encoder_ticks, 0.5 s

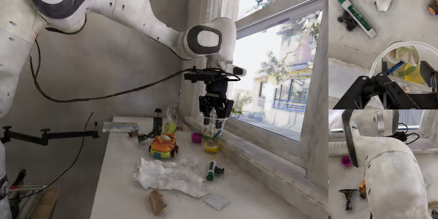R joints 6 20 -8 -87 3 108 -16, 668 -6 126, 0 0 -100, -26 97 0, 53. Camera 304 -579 255, 30 94 -14, 95 -29 8
2120,2276,1954,1057,2083,3274,1862,53

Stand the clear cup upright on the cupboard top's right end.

2116,2261,1950,1046,2081,3270,1858,54
